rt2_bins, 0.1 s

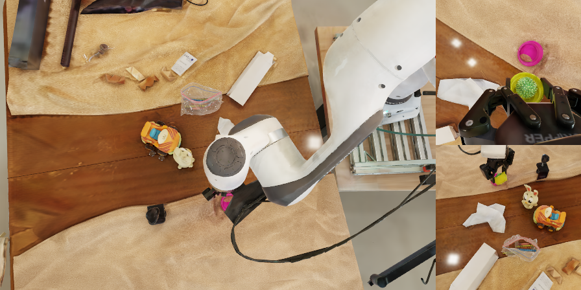R 500 270 103, -3 5 -100, 79 61 1, 59. Camera 525 344 974, -1 -21 -98, -100 5 0

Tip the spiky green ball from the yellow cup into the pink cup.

0 129 130 127 127 127 129 202
